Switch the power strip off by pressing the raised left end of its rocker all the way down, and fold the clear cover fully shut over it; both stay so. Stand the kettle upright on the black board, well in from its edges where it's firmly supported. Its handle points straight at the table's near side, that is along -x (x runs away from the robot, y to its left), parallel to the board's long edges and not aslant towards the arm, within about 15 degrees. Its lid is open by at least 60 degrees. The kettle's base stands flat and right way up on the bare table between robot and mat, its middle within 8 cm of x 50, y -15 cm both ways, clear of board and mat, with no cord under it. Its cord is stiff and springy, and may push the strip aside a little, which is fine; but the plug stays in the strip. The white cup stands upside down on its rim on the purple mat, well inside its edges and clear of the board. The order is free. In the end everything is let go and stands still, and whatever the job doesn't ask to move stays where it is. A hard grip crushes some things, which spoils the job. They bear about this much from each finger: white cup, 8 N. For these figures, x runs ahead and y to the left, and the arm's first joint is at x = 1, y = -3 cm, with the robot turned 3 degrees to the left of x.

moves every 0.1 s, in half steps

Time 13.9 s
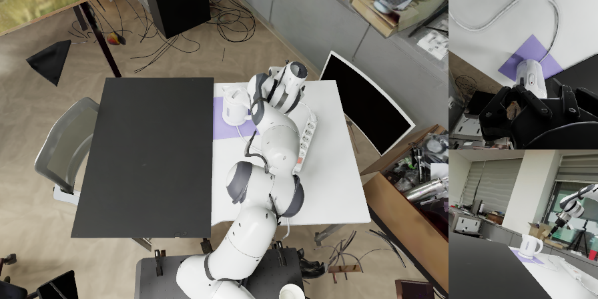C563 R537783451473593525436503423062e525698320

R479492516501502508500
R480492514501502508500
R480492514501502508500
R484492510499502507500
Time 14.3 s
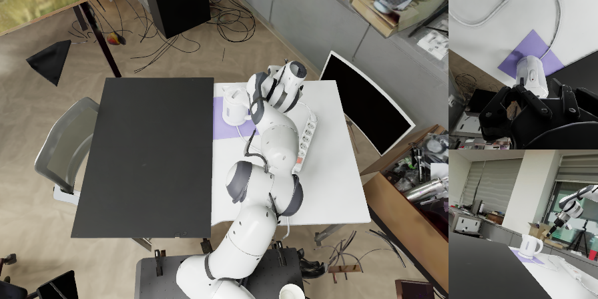C563 R535783453471592527435502424062e525700321

R488492505
R490492502
R492490501
R493490499
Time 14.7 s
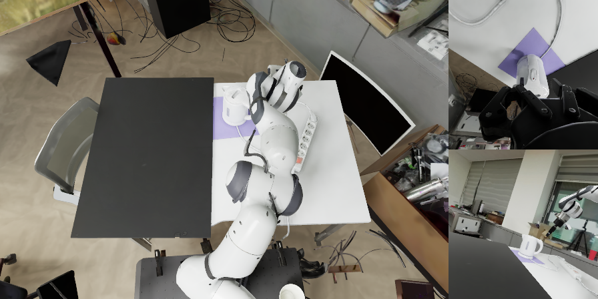C563 R535783454471592527435502424062e525701322

R491490498
R493492496
R494496495
R500498494
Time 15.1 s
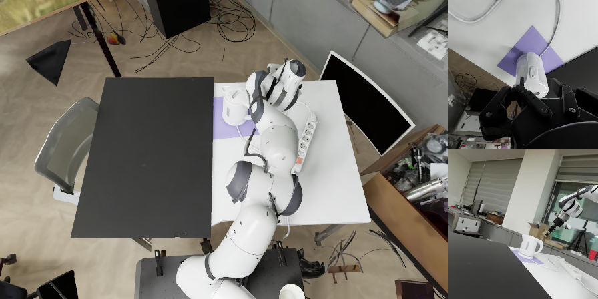C563 R534782454470592527435500424062e525701322

R501500496
R503500497
hold
hold
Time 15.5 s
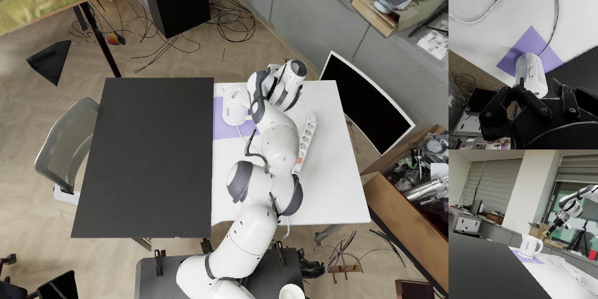C563 R534782454469591526434500424062e525701322

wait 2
R491526511
R481552523501504498500
R482552524
R480562533503506497500
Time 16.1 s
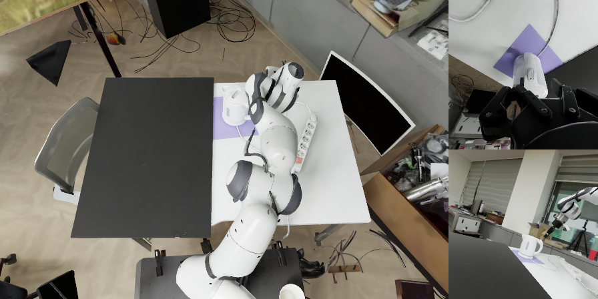C563 R531787455467591525434497425062e525704323

R485562537504506495500
R493548533502506494500
R497548531504504493500
R501544530505504491500
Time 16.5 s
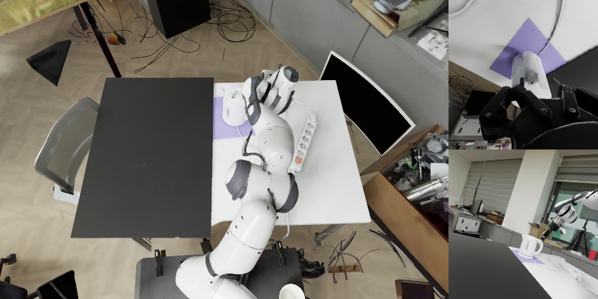C563 R527794457466591525433496425062e524709326

R502542528505502491500
R506532524503502490500
R506528524503502490500
R508526522503502490500
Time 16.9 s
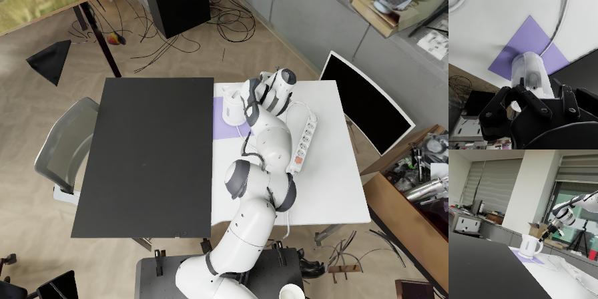C563 R526799459466590525433496425062e524712328

R508524522503502490500
R507526519503502490500
R507526519503504490500
R507524519505504488500
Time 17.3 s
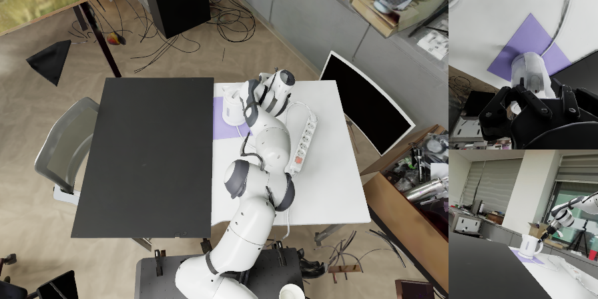C563 R525802460465590525433495426062e524715329

R507522519505502488500
R509516518503502490500
R511512515503502490500
R512508513503502490500
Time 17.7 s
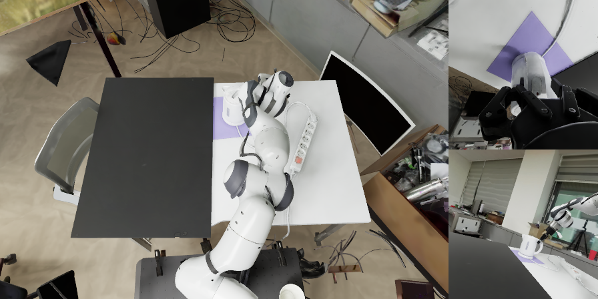C563 R525803461466590526433496426062e523716329

R512506510503502490500
R512506510503502490500
R512506510503502490500
R508504509502502491500
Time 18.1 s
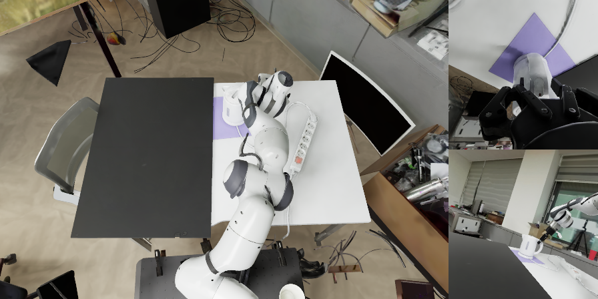C563 R526804461468591527433498426062e523716330

R505504507501502493500
R502502504
hold
hold
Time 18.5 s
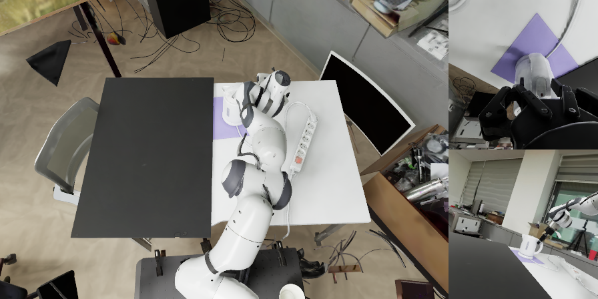C563 R526804462471592527432500426062e522716330

R503498497
hold
hold
hold
hold
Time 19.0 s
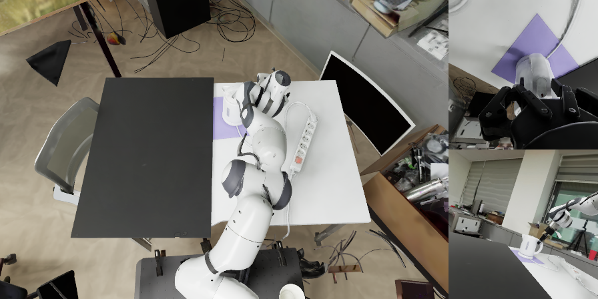C563 R526804462471592527432500427062e522716330

R500498497502498501460
R500498497502498501460
R500498497500498503460
R497498497499498502460
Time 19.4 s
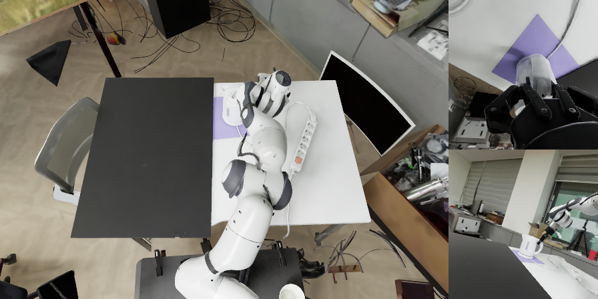C563 R527804462471592527432500427034e522716330

R497498497499498502462
R494498498499498502472
R495500496499498502481
R495500496499498502481
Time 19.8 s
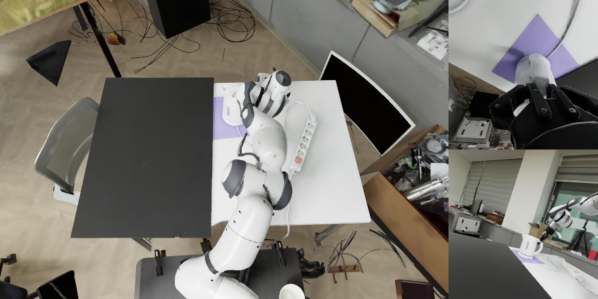C563 R527804462471592528432500427019e522716330

R495500496499498502481
R495500496
R495500496
R495500496
R497500497
R497472497
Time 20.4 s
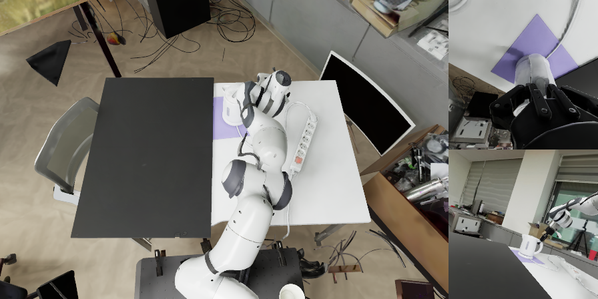C563 R526804462470592527433500426019e522716330

R498446499
R485434496500508500490
R474422494501518498490
R449432483501532498490
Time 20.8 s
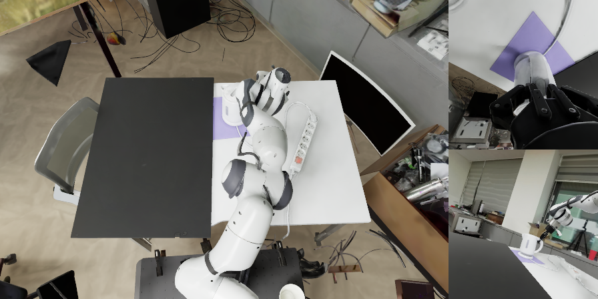C563 R524800461470592526431498428019e521713329

R428448474503544497490
R438464474504540495490
R435472466504544495490
R440474460504548495490
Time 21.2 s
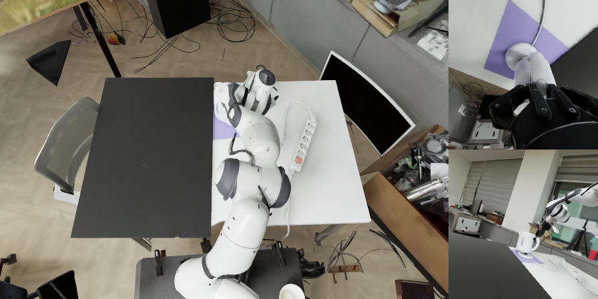C563 R511797459474592530420497440019e517702326

R460472467504542495490
R454468464507546495490
R450464466507550495490
R462462473508544496490
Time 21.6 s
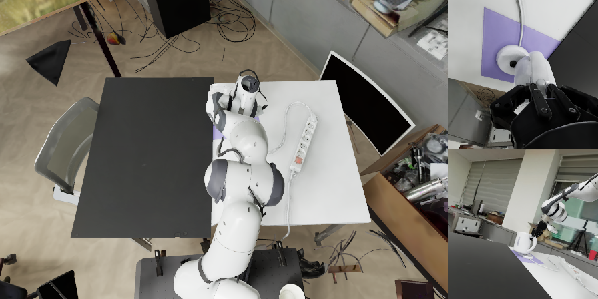C563 R501798454481593533410497456019e510694323

R454462471508546496490
R449460470508548496490
R462460476510542495490
R455458473510540495490
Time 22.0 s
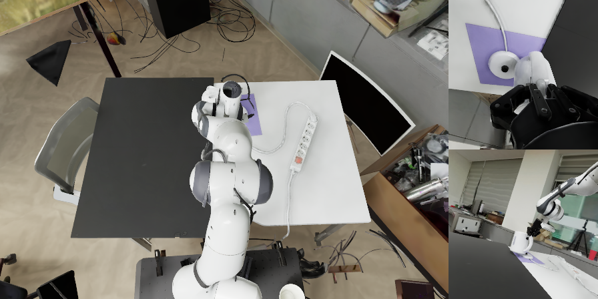C563 R491799449488593534404497474019e501689321

R449456470511540493490
R461456475512536495490
R452456470512534495490
R449458465513532498490
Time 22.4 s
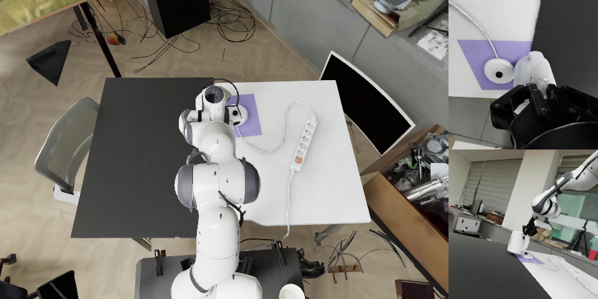C563 R481799444495594535401498489019e492684319

R456458468513528498490
R450458463513524498490
R447456458513520498490
R445456456513518498490
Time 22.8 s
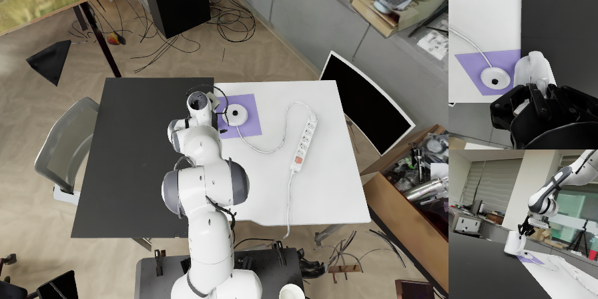C563 R471799437499594534400500498019e485681315

R442456451514514499490
R440456450514512499490
R439458448516510500490
R459458465514508502490
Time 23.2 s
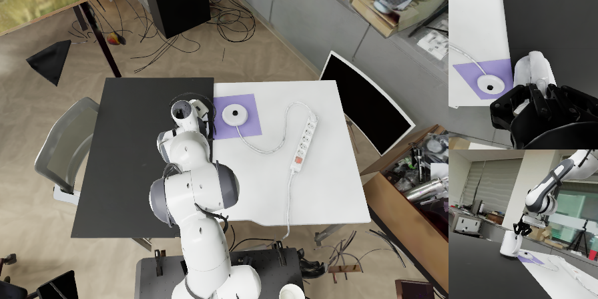C563 R461800428502594535400501503019e479677310

R459458465514508502490
R456456463514508502490
R447456458514508502490
R455456470513506503490
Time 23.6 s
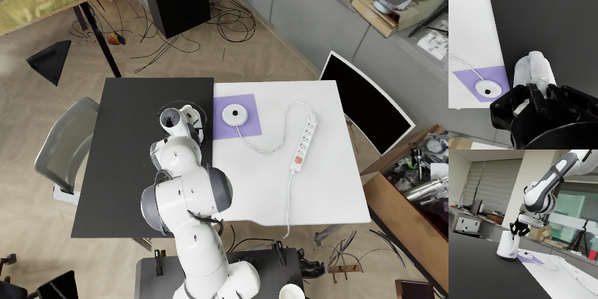C563 R453800420504594535400503505019e475675306

R449458467513506503490
R446458465515506504490
R440458460515506504490
R452458470513506506490
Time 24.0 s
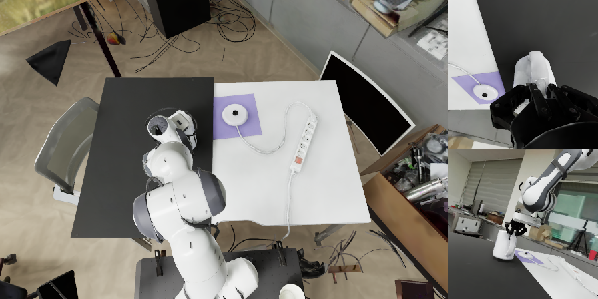C563 R445801413506593535400503507019e471673302

R447460466513506506490
R446464465513506506490
R443466465513506506490
R438478461512504507490
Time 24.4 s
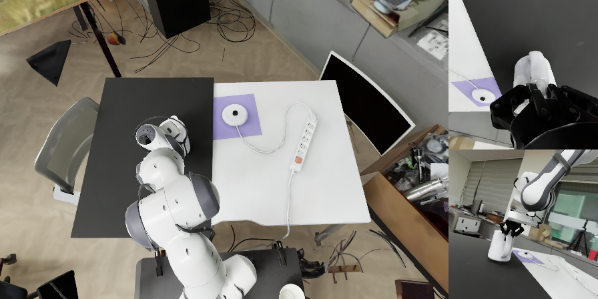C563 R437801405507593536400504509019e468672298

R442484467512502507490
R452486476512502507490
R463488485512502507490
R471494488509502508490
